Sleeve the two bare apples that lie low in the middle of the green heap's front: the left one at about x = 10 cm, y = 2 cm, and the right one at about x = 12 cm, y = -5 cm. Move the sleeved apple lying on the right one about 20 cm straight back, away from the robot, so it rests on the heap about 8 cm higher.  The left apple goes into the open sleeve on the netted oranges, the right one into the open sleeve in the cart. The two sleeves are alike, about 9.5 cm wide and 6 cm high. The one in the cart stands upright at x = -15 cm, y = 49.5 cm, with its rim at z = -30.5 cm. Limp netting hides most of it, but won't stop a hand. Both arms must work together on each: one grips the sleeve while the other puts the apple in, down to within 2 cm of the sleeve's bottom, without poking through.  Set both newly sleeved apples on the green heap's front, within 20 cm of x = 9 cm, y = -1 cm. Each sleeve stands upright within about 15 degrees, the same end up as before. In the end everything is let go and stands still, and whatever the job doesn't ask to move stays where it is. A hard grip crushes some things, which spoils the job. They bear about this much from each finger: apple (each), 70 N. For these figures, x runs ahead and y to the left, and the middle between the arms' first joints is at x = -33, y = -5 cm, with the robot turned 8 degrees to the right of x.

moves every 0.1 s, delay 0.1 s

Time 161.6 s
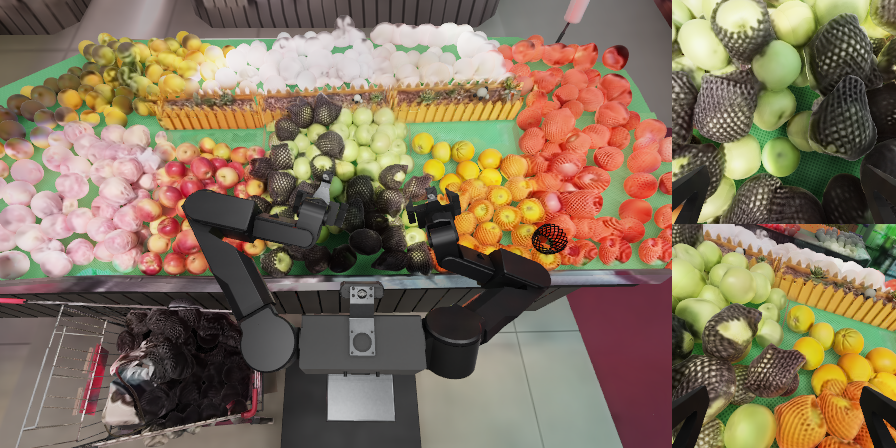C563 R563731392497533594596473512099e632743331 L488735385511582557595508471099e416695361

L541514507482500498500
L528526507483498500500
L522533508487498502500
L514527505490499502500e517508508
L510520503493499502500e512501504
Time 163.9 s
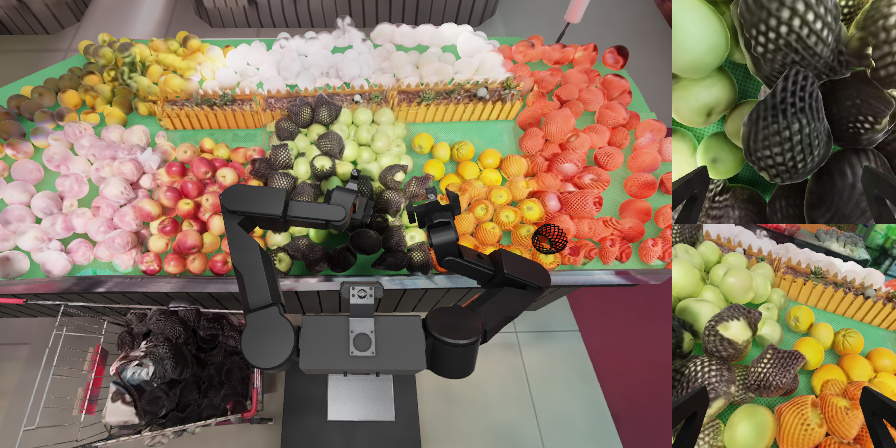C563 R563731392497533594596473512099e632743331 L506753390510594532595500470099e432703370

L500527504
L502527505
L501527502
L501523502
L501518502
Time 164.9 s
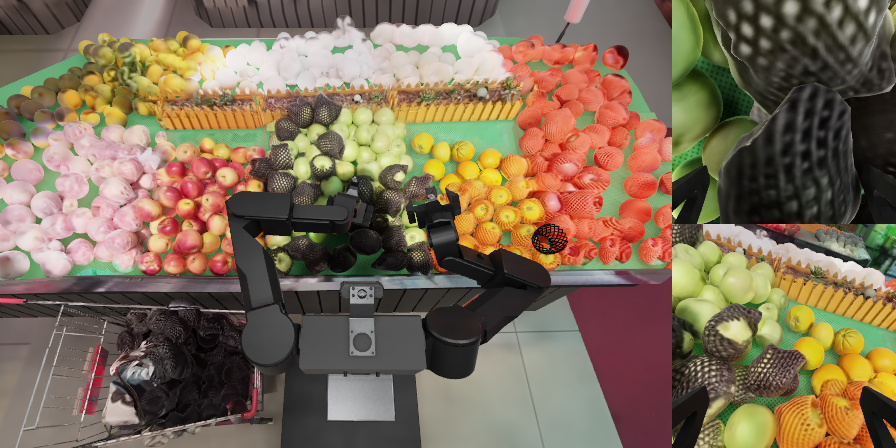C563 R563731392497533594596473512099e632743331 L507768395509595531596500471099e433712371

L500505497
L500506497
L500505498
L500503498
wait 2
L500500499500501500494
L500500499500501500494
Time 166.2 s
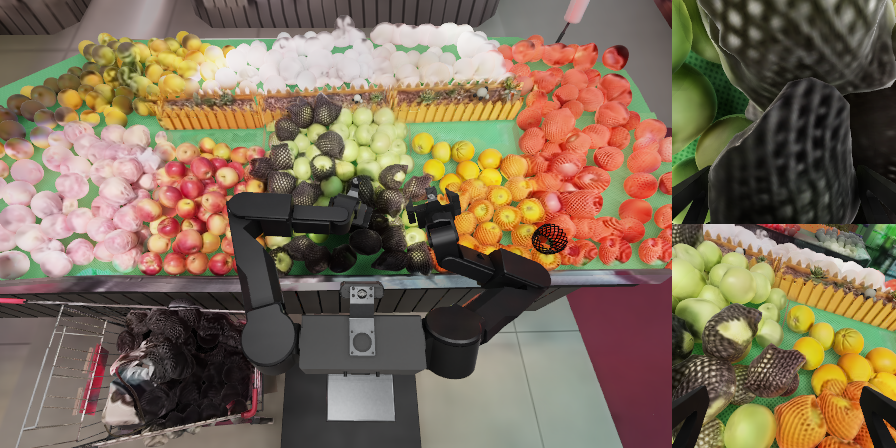C563 R563731392497533594596473512099e632743331 L507769394510595530595500470091e434713371

L500500500500500500494
L500500500500500500494
L500495500500500500494
L500489500500500500504
L500476501
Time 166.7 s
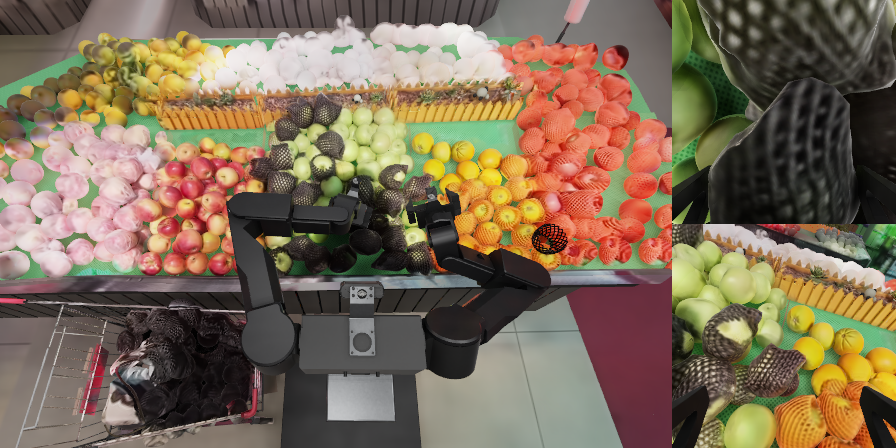C563 R563731392497533594596473512099e632743331 L507769394510595530595500470091e434712371

L500464501
L501449502
L502441500
L503439503503501498500
L503442505503501498500e498449488
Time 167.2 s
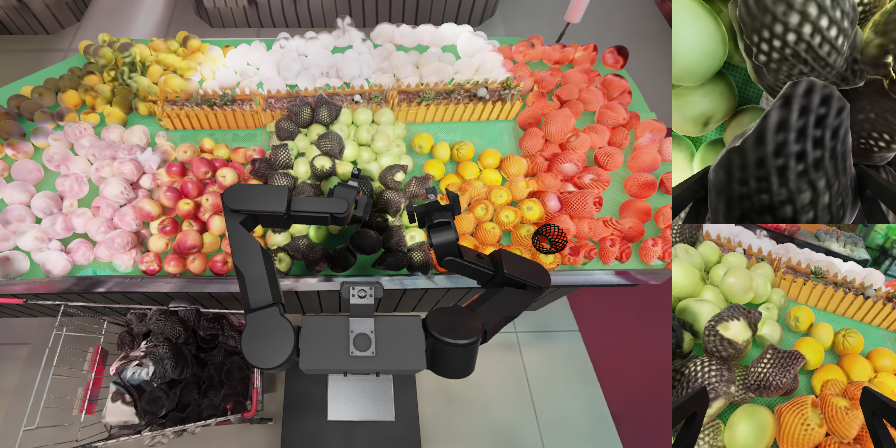C563 R563731392497533594596473512099e632743331 L506753393508595529596501471091e433700370

L501452514503500498500e498456487
L498456527506498498500
L494471539505495498500
L493481543504495498500
L491488552504494498500e503490497
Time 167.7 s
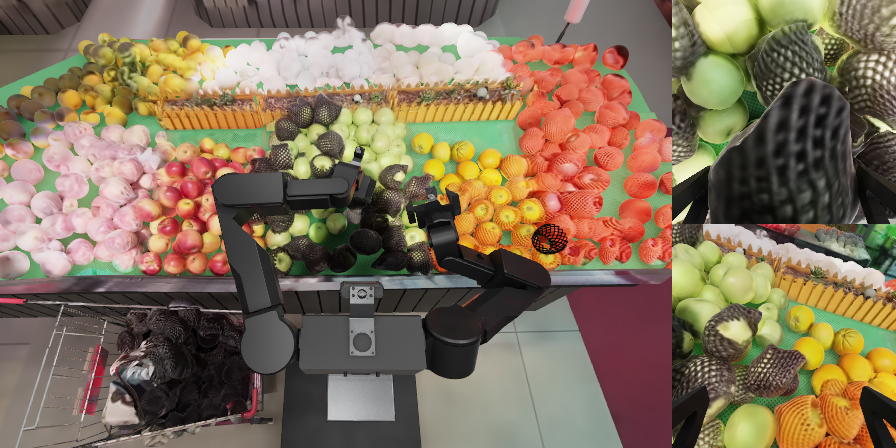C563 R563731392497533594596473512099e632743331 L507737401510594532595500468091e433686367

L491491557505494498500e507493500
L490493559504493499500
L493493560506493498500
L497500552504495498500
L498508544503496498500
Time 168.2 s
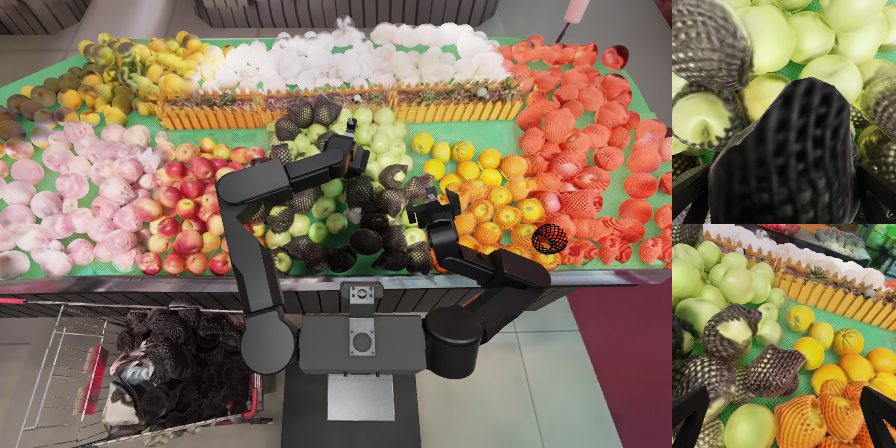C563 R563731392497533594596473512099e632743331 L504735426510591539596500473091e436686367

L496515532502496499500
L498520521501497499500
L500520512
L502518508
L502511506
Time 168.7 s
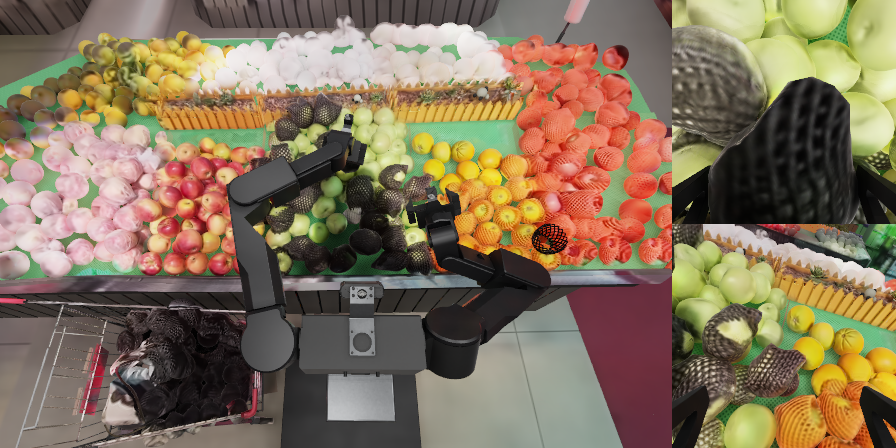C563 R563731392497533594596473512099e632743331 L503745438510591541597500476091e440693370

L500508506
L498505505
L497503504
L496502504
L496502503
L496502503
L497502503
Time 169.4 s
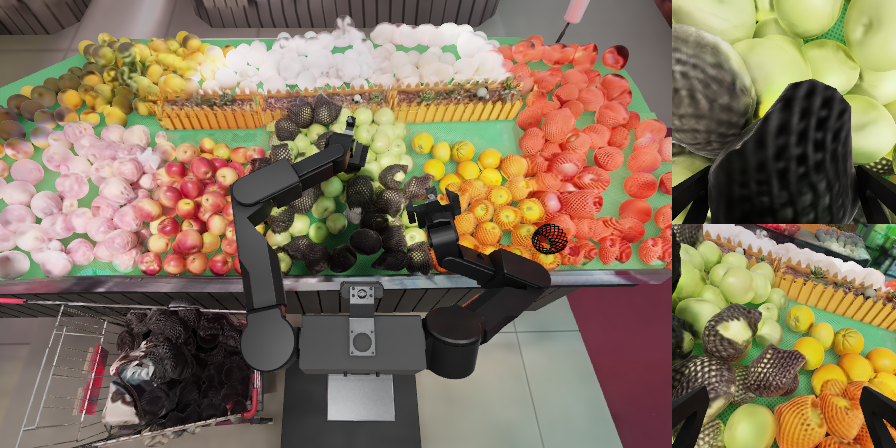C563 R563731392497533594596473512099e632743331 L505747438511590542597500475091e441695371

L498501502
L498501501
L498500501
L498500501
L498500501500499500514
L498500501500499500510
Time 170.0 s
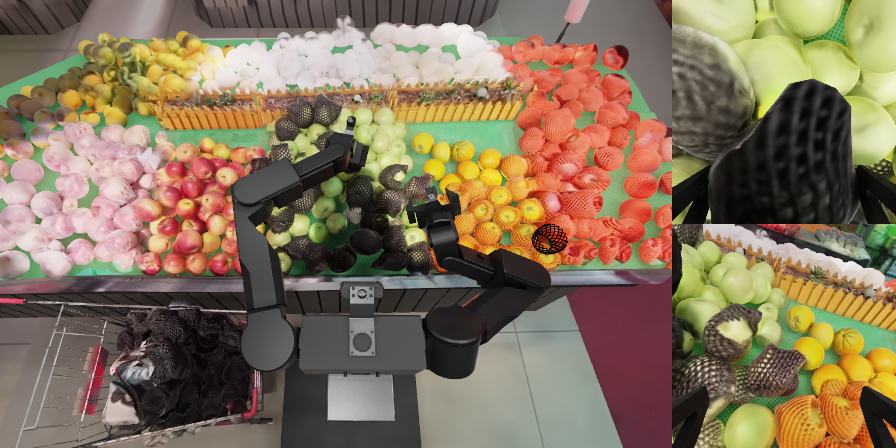C563 R563731392497533594596473512099e632743331 L505748439511590542597499475092e441695371

L498500501500499500507
hold
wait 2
L499495498
L499491496
L499482492
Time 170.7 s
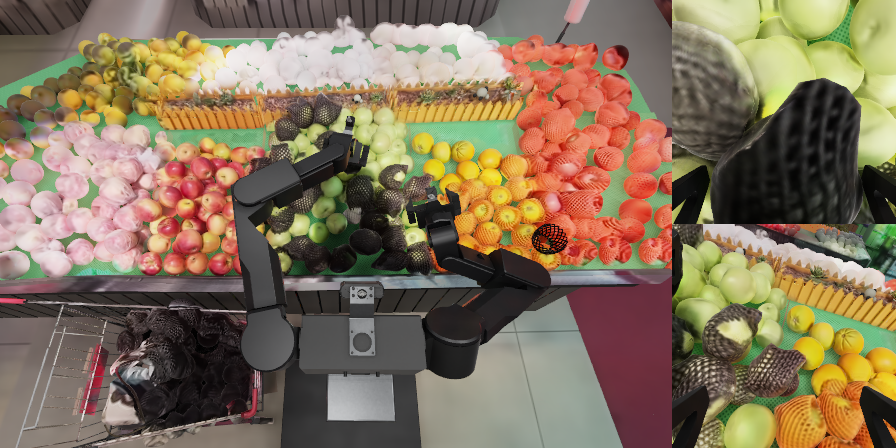C563 R563731392497533594596473512099e632743331 L504748439510590542597499477100e441695371

L499474489
L497461486
L497453484
L497452476503503499500
L497453471505504498500
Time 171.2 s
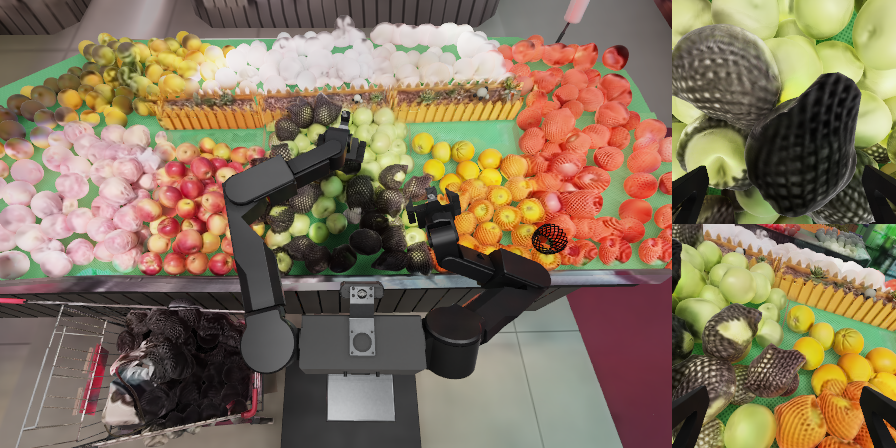C563 R563731392497533594596473512099e632743331 L500737435507590542598501481100e437689368

L496462467507506497500
L496469468509507497500
L499480473507507498500
L504484479505506499500
L508486486503505499500
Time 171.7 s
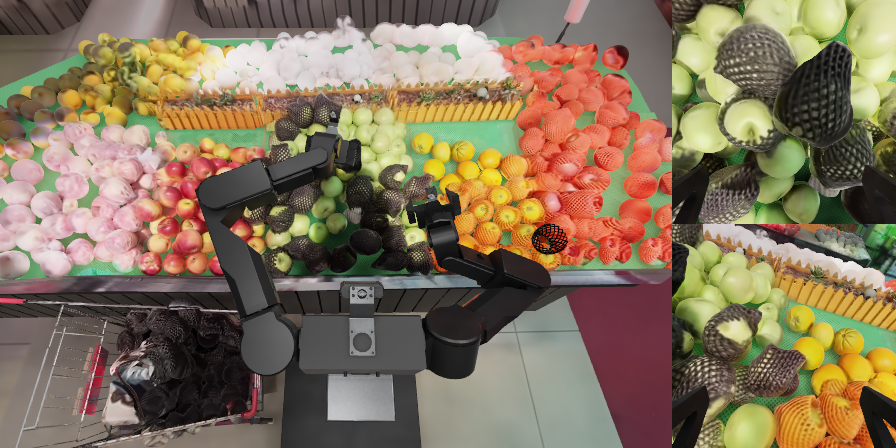C563 R563731392497533594596473512099e632743331 L493726425510586550598500479100e426683363

L509487490502504499500
L507488493502503499500
L507488494502503499500
L508488493502504499500
L507488493502504499500
L506492495
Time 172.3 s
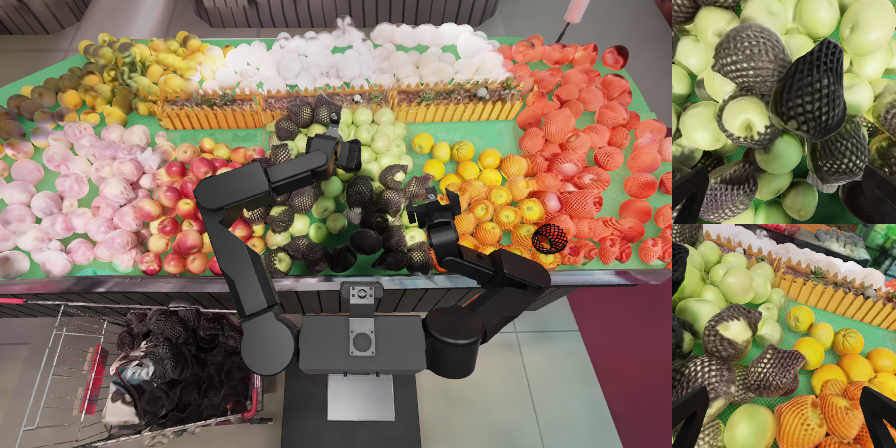C563 R563731392497533594596473512099e632743331 L494724423512585551597500477100e425682362

L503497497
L502499498
L501499499
hold
hold
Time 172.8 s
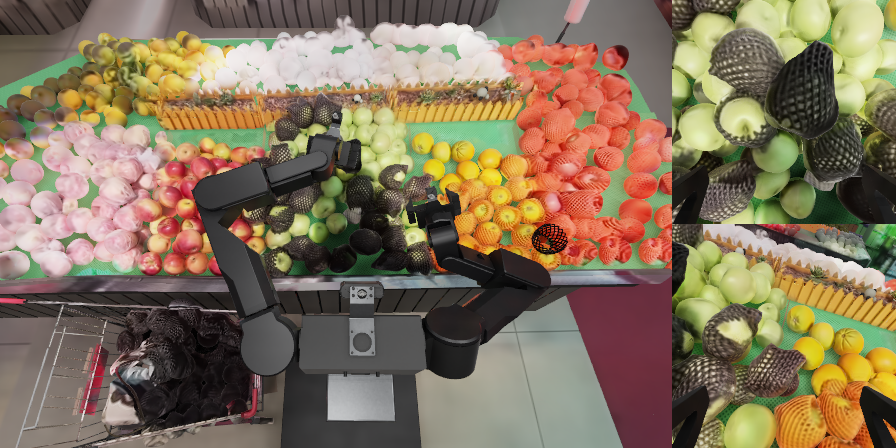C563 R563731392497533594596473512099e632743331 L495723423513585552597500475100e424682361

hold
L500501500e500501500
L499504499501501500500e497507501
L498509497502503500500e492516502
L496515496504504500500e487526504
L494526493503505501500e484536504
L494528491504506501500e482541503
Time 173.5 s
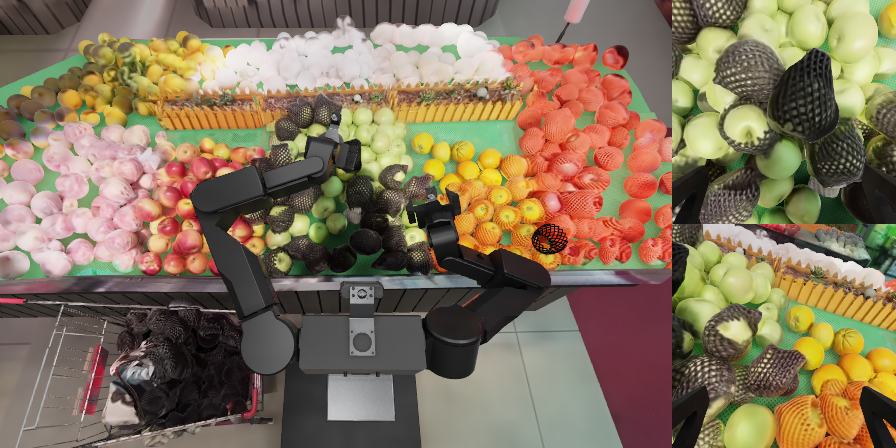C563 R563731392497533594596473512099e632743331 L493724422515580558596503471100e419689361

L493525489505506500500e479544500
L489523486507506499500e476548496
L486521484509505499500e474551492
L482520481509504499500e474552487
L480517478510503500500e475550483
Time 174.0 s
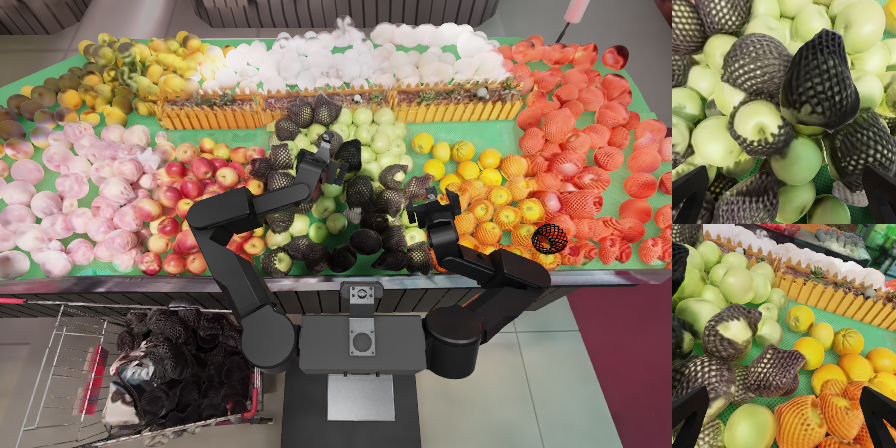C563 R563731392497533594596473512099e632743331 L487730418519570568593508465100e410708360

L476512477512501500500e475548479
L474509475512499500500e476546476
L472506473513498501500e477543473
L473504471512498502500e479538471
L472501471512496502500e480532470
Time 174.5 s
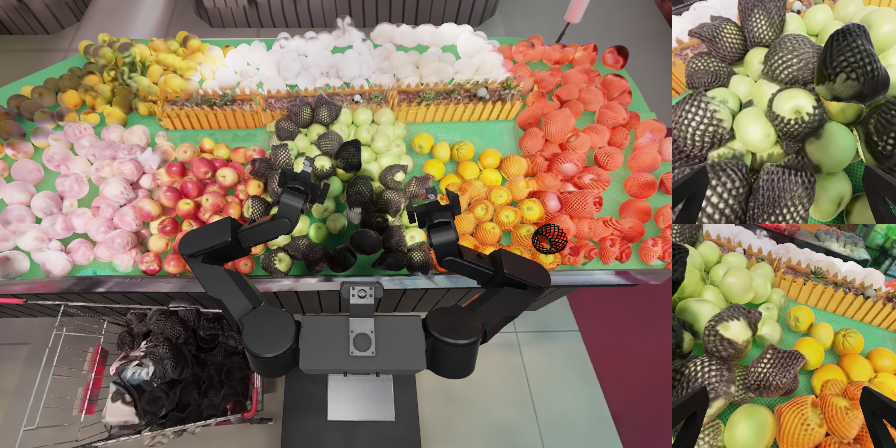C563 R563731392497533594596473512099e632743331 L473731408516551585594519471100e397729349

L474499472511496502500e483527472
L476499472510496502500e485523473
L478498475509496502500e487519475
L483499478506497502500e490514480
L488499484505497502500e494511486
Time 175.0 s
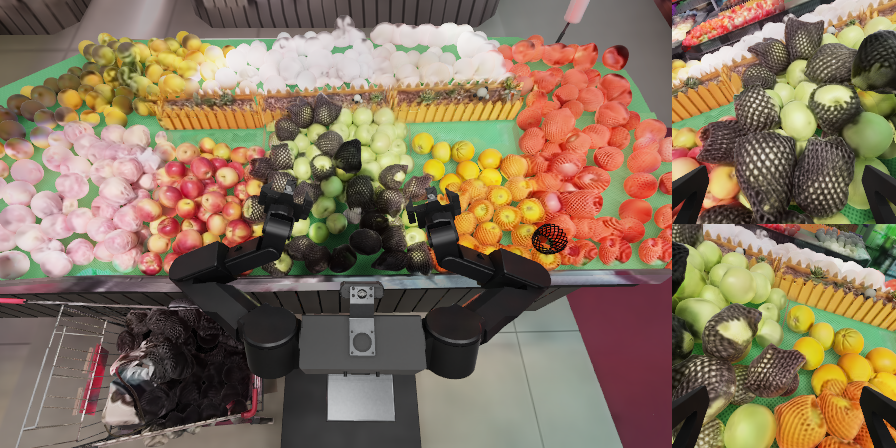C563 R563731392497533594596473512099e632743331 L460728396507533594595528483100e389740337

L494501490503498501500e497507492
L498505495e499505496
L499505498
L499505499
L500504500
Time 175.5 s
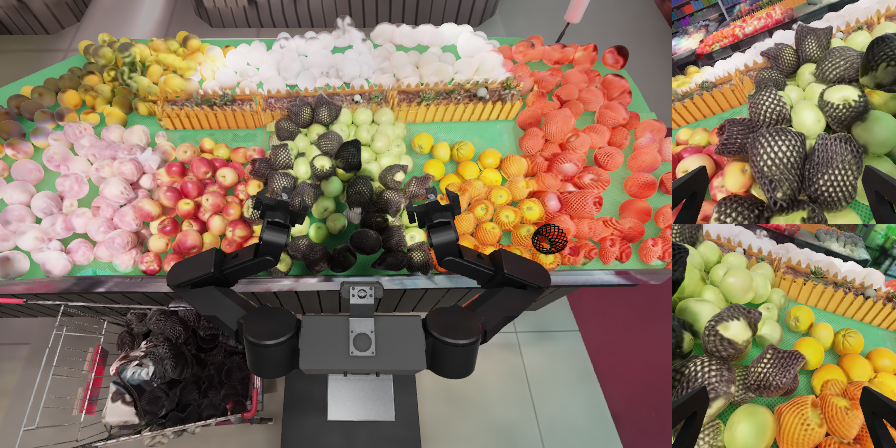C563 R563731392497533594596473512099e632743331 L458727393505529596594530487100e388742333

L500504500
L499504500
L500504500
L500502500
hold
hold
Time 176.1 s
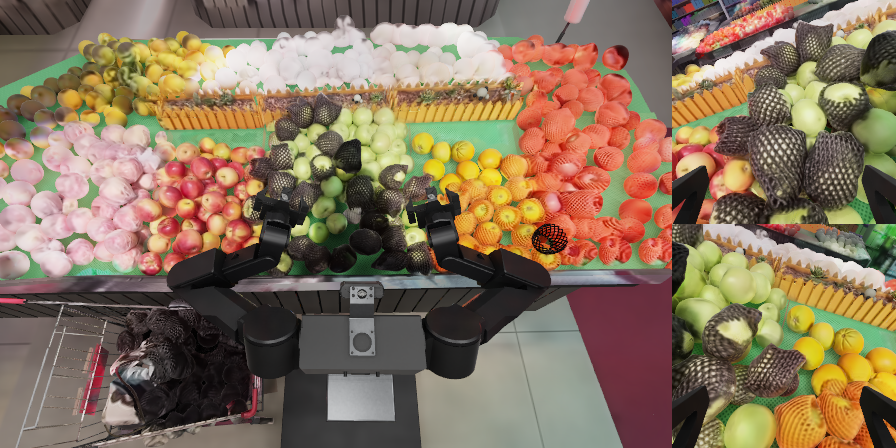C563 R563731392497533594596473512099e632743331 L457728393504529596594530487100e388743333

hold
R496500500498499500485 L495501499500499499494
R492501500497497499485 L491500499501498497494
R480500500494493499493 L477500496503494494488
R472501500490490499500 L468499494504491491488
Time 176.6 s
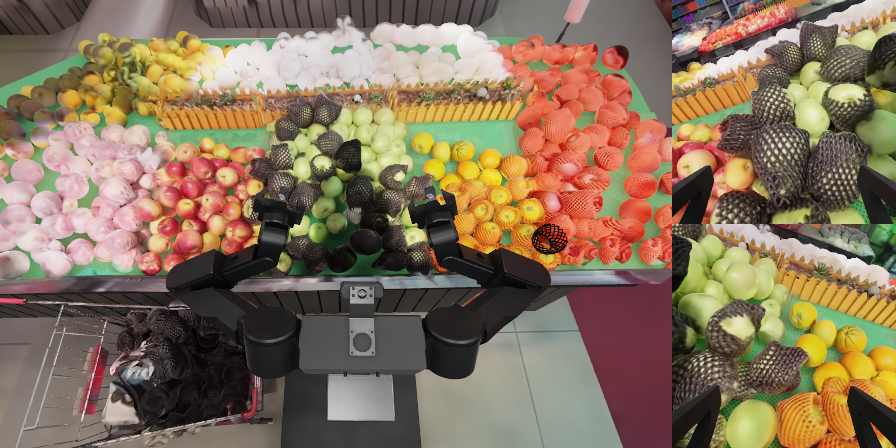C563 R561732391495537593595472516083e631742333 L455728393502527596596527490092e386743330

R464499502489488499500e487478528 L455500491505488488488e479493465
R463501503487488498500e486472529 L447497491507486485488e477491460
R462500503487487496500 L439499488507484485488
R461502503487487498500 L438497488508484483488
R461503503486487499500e480479526 L438498487508484483488
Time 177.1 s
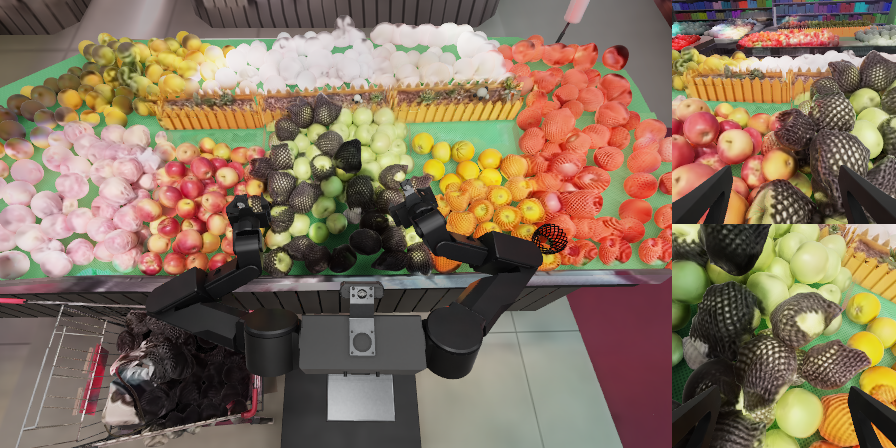C563 R544734390477559578587476543084e624733345 L429727389485517597599499515067e378742313

R462501504486488498500e480473525 L437495486509482484488
R466498505488489496500 L442499482507483486488
R463503504487488497500 L445501480507484487488e507532460
R465507504488489497500e477483520 L449507476505484488491e511536461
R468505505489490497500e479476518 L452513472505483488500
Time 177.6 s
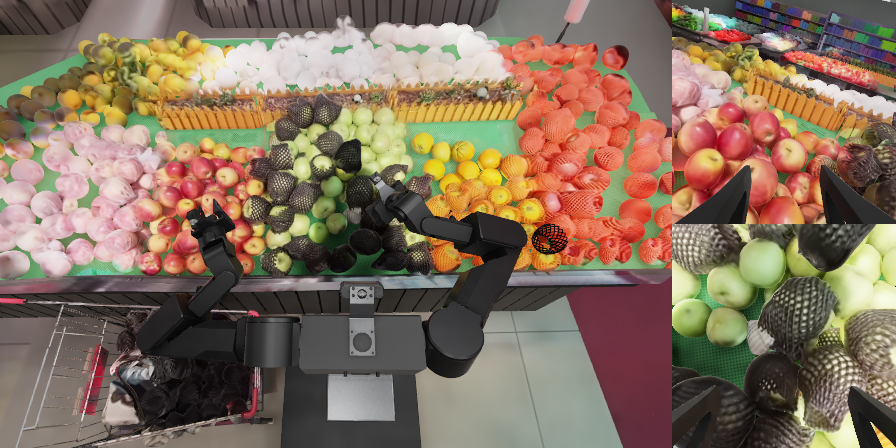C563 R524737389464577552572487568084e613726356 L401725380462509592588472539043e375748291

R473506506492490493500 L456518467502484492500
R471511505491490494500 L459519463501485494500
R471518503491490493500e475483516 L467524457499486496500
R473519504494490492500e475477514 L472526452498486498500e527529450
R479520506498490488500 L479526447497487501500e534530444
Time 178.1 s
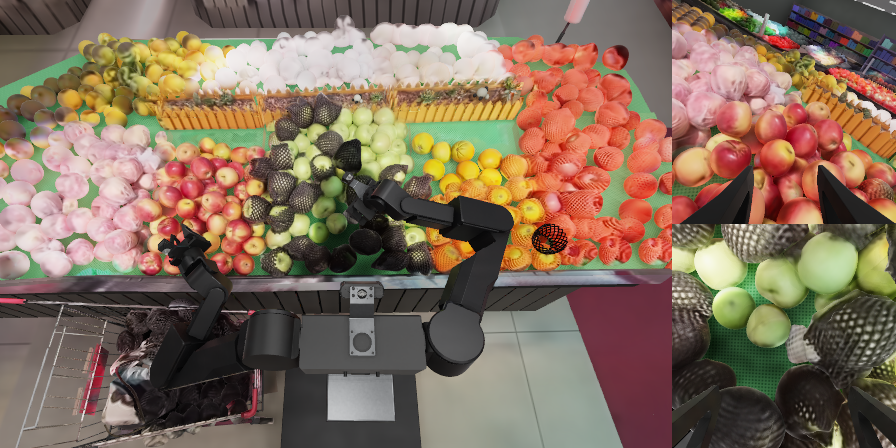C563 R510743389464588532555493583084e602718364 L381734362440511579571463559041e383761270

R478524504498490489500 L482531444496488500500
R480529503499491488500e471482512 L482530442495488502500
R483529503500491488500e471477510 L481527441496487502500
R486525504501491487500 L481529442496487501500e558516445
R484524504501492489500 L482531443496487500500e562513449
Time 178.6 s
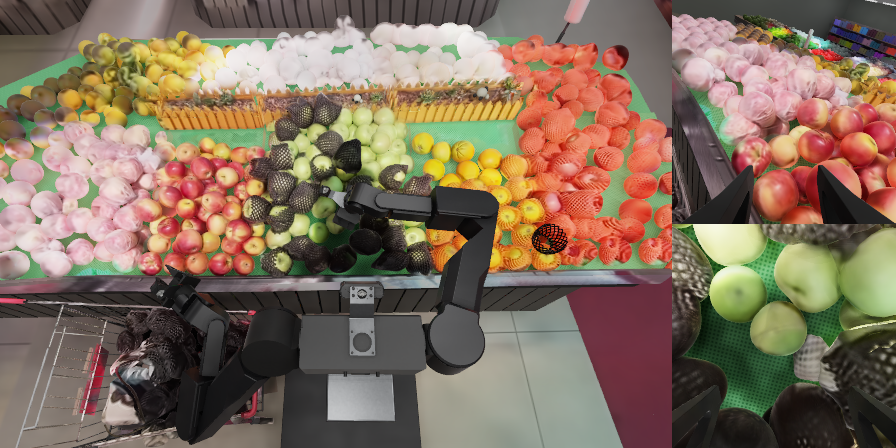C563 R501756390477594525536484592084e590709369 L371746335424512564559471575041e402770241

R488520502500495492500e474482506 L480535442496486499500
R492513503500497495500e481477503 L481539447494487498500
R500502506502499496500 L483545452492488496500
R498499505 L488550459492490494500
Re494485499 L493554466492491492500e536504488
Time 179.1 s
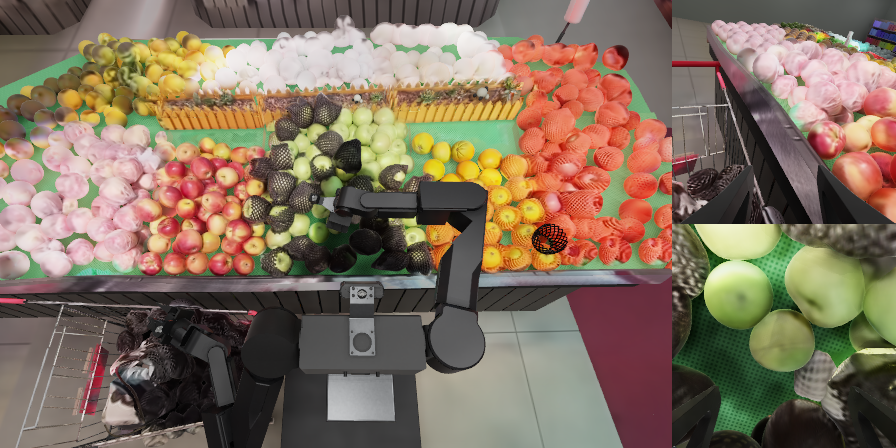C563 R497762391485596524527480594084e581703371 L364762310413515547544479587041e428773221

Re493481499 L496557472492492490500e531507494
R501498502 L501559480491493489500
R499498500 L505563487490496488500
R498500500 L511569494491498485500
R498501499e494486499 L513572493490497484500
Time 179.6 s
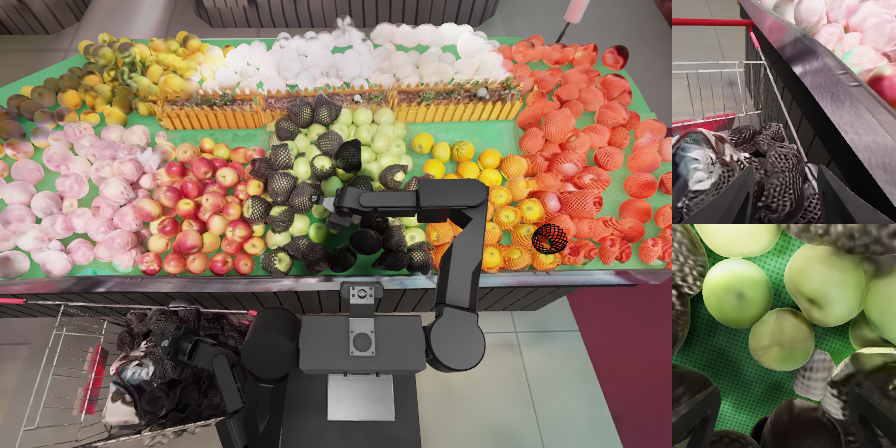C563 R497762391485596524527480594084e580698371 L365787301414535536533486593041e438774218

Re494484498 L514572496489497485500
R503499503 L515571498490498485500
R501498501 L516571500491498484500
L516571497491497484500
L514563499492498487500
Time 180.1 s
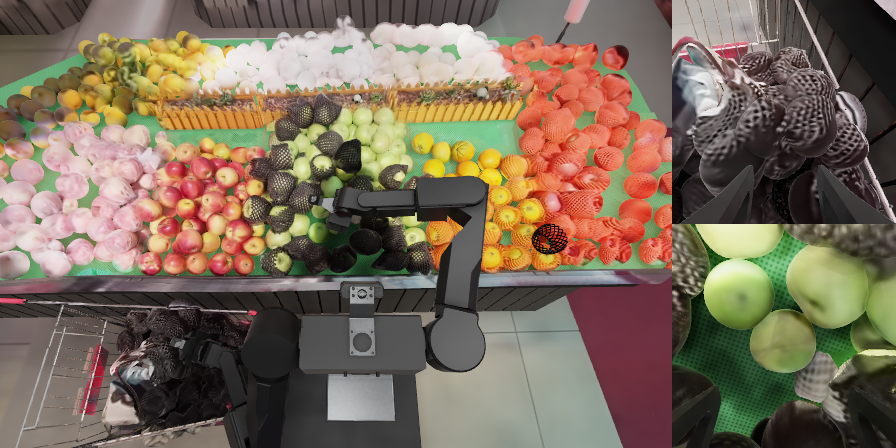C563 R496763391485596524527480594084e579696370 L369814299422557526528494596041e438777220

Re497489498 L514555500492498488500
Re497489498 L511540500494499491500
L507527503497500495500
R498502498 L505516503499500497500e504507507
R498502498 L505511505
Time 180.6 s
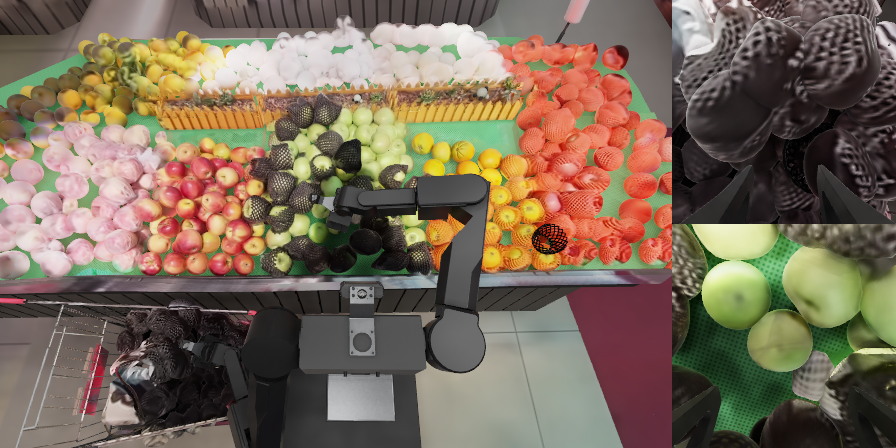C563 R497762391485596525527480594084e578693370 L373831297430569518525500597041e438780224

R499502499 L503507505
L504508503
L504508503
L504506502
L503504501
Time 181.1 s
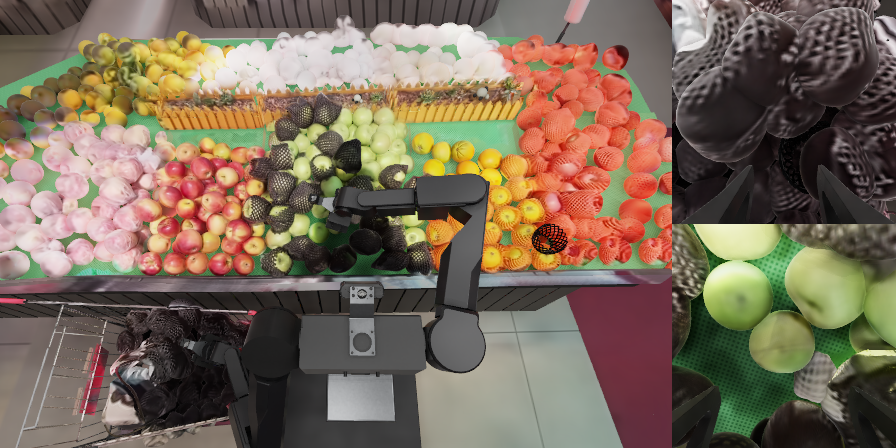C563 R496763391485596524527480594084e578693370 L373833298430569518525500597041e438782225

L502502501
L501501502
hold
hold
hold
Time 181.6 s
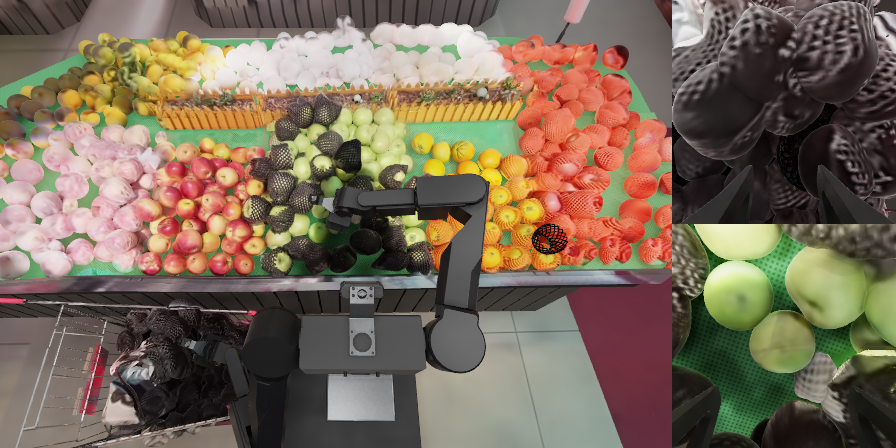C563 R496763391485596524527480594084e578694370 L373833298431570518525500597041e439782226

hold
R498514503 L495513500501499497500
R496529506 L490527499502498494500
R497531504 L487525497502497495500
R498527503 L481523493501496496500
R497519506 L480525495502497495500
R498514506 L480519496501498497500
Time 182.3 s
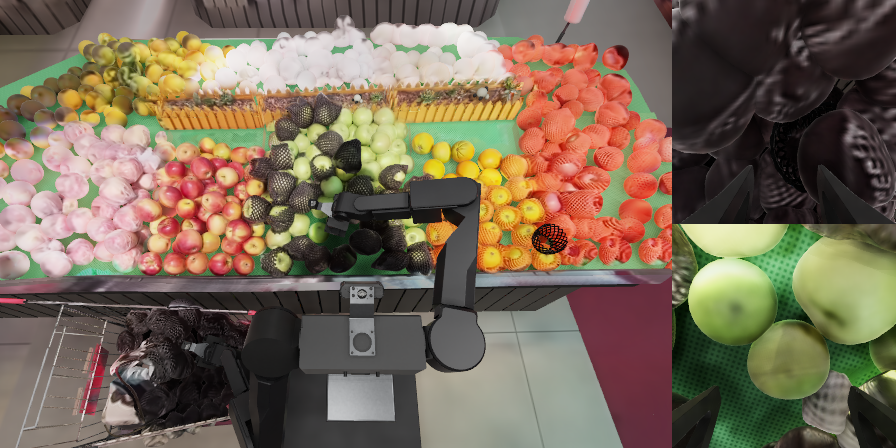C563 R495773392484596524528481594084e575699372 L372846299439576520524494597041e438784229

R499518504 L483516495501498498500
R498519505 L486516496
R498515504 L487511496500498499500
R498514503 L489507497
R498512504 L488503499
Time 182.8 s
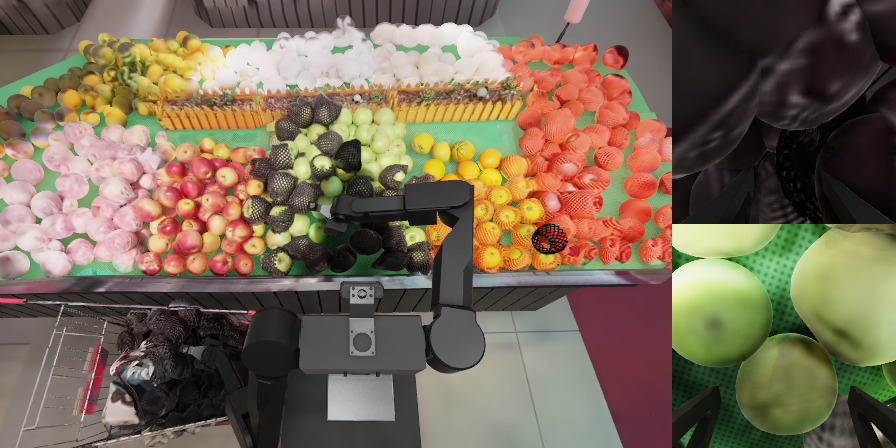C563 R494780394485596524528481594084e573704373 L369856298442579520523492597041e436786232

R499513504 L490504499
R499511503e499513501 L491502500
R499506502e500510501 L490502499
R499503500 L490502500
R499498502 L490503500
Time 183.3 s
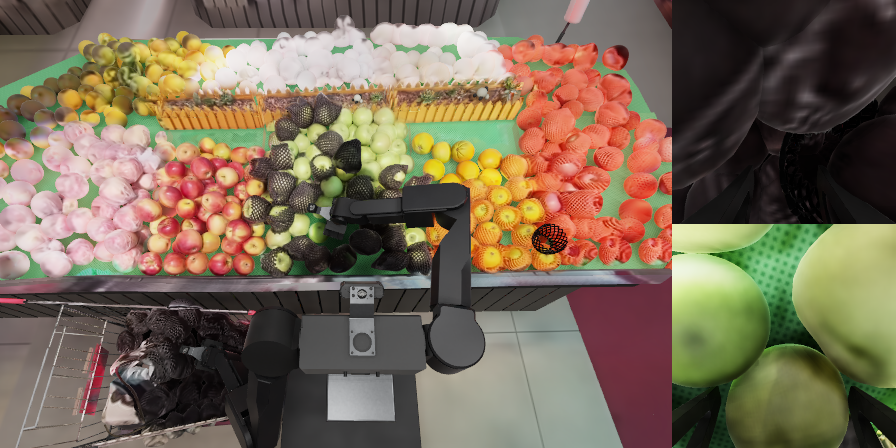C563 R494785395485596523528481594084e572707373 L368859298442579520523492597041e435787234

R499498502 L491503500
R499498502 L491501500
R499498502 L492498500
L491496500
L492495501
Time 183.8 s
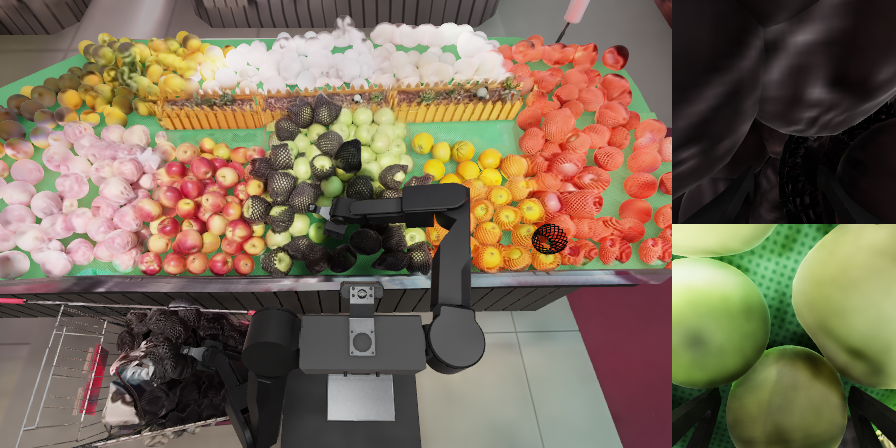C563 R493785395485596524527481594084e572708373 L368862298442579520523492597041e435788235

L492495500
L493495500
L496497500
L498498500
hold
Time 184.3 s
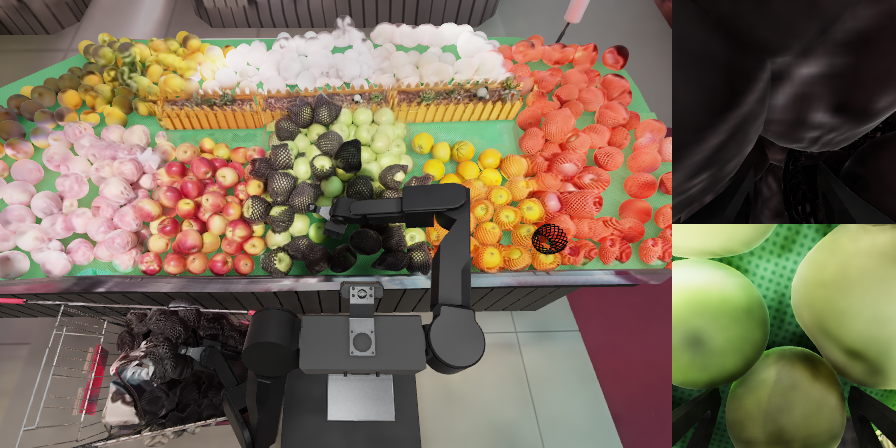C563 R493785395485596524527481594084e572708374 L366861298441579520522492597041e434788235

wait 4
R500500500500500500494 L500500500500500500494
R500500500500500500494 L500500501500500500494
R500500500500500500488 L500500500500500500488
R500500500500500500488 L500500501501500501488
R500500500500500500488 L500500500500500500488
R500500500500500500488 L502501500500499499488
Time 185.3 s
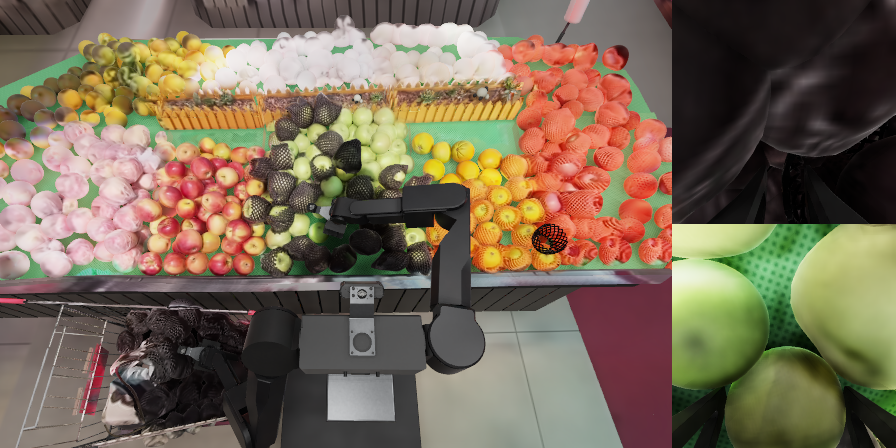C563 R493785395485596524528481594075e572708374 L365860298441578520522492597022e434788235

R500500500500500500488 L501501500500500500489
R500500500500500500494 L501500501500500500492
R500500500500500500494 L501501500500500500494
R500500500500500500494 L501500501500500500495
R500500500500500500504 L501501500500500500495
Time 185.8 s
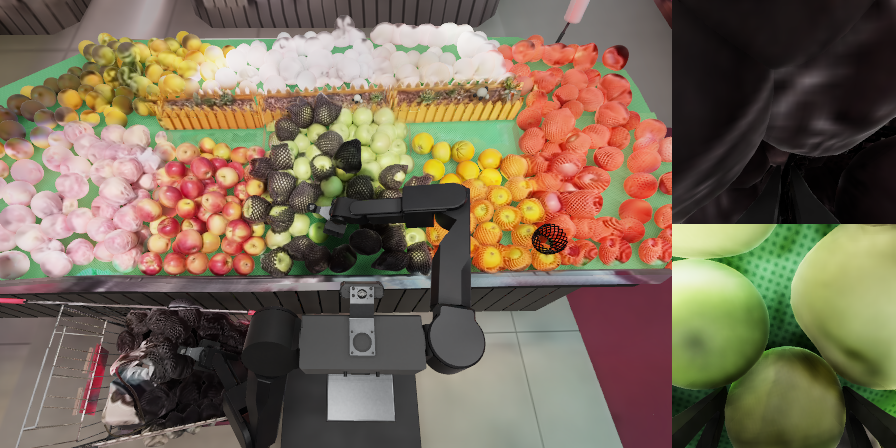C563 R493785395485596524528481594074e572708374 L365860298441578520522492597005e434788235

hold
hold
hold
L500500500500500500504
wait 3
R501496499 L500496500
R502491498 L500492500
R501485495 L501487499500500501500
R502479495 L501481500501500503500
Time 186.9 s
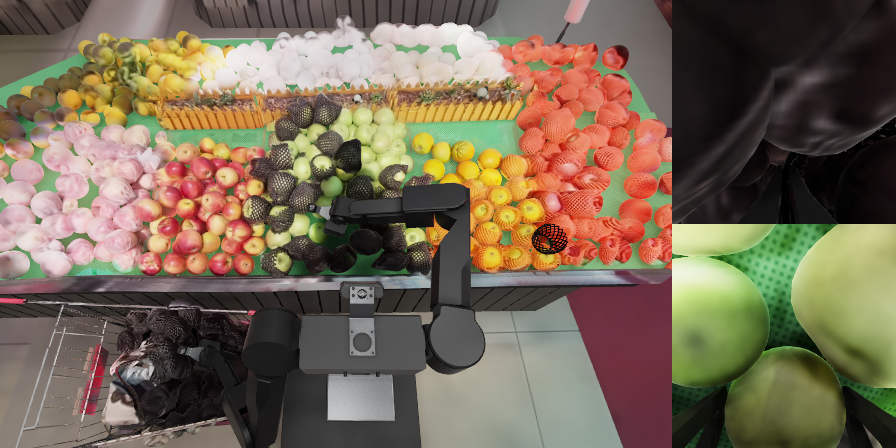C563 R493784395486596524527481594074e572707373 L365860298441578520521491597004e435788235

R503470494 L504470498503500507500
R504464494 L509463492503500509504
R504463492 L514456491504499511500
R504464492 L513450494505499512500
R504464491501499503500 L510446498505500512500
